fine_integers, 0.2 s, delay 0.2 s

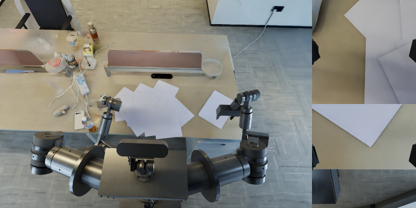R 415 -530 146, 1 0 -100, 1 -100 0, 96. L 521 336 88, 40 9 -91, 24 -97 1, 96. Camera -166 -46 1362, 49 2 -87, 4 -100 0
41506,-52993,14569,31414,224,218,9600,52110,33627,8783,-30065,-3743,-6425,9584

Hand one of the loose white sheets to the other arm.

41506,-52993,14569,31414,224,218,9600,49920,20509,6240,-30799,2855,-7689,9596
